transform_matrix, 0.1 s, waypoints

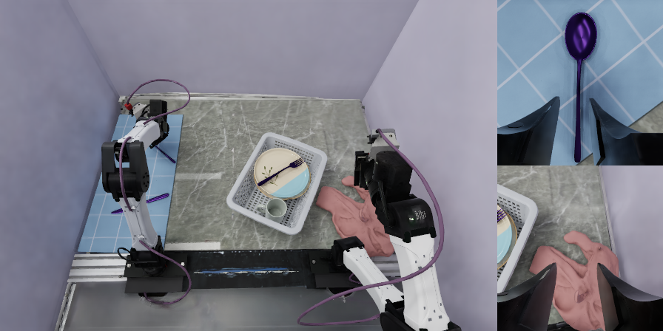R 194 -336 317, 85 -23 -47, -13 -96 25, 45. L 473 378 70, 43 54 -72, 76 -65 -3, 33. Camera -175 24 970, 50 -3 -86, -2 -100 2
right matrix: 0.506 -0.125 0.854 0.194 0.155 -0.960 -0.233 -0.336 0.849 0.250 -0.466 0.317; gripper: 0.045
left matrix: 0.483 0.762 0.432 0.473 0.540 -0.647 0.538 0.378 0.690 -0.027 -0.724 0.070; gripper: 0.033

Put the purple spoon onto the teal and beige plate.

right matrix: 0.512 -0.125 0.850 0.195 0.154 -0.960 -0.234 -0.337 0.845 0.251 -0.472 0.317; gripper: 0.046
left matrix: 0.487 0.752 0.444 0.478 0.534 -0.659 0.530 0.379 0.691 -0.021 -0.722 0.060; gripper: 0.034
